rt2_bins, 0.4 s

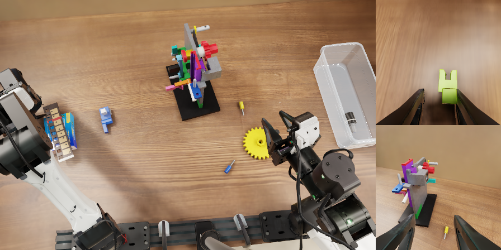R 216 -166 240, 93 35 -14, 36 -93 0, 43. L 335 572 15, -10 69 -72, 99 11 -4, 33. Camera -41 47 891, 37 -2 -93, -8 -100 -1

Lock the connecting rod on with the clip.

0 128 128 128 128 128 128 137 128 128 128 129 129 128 163
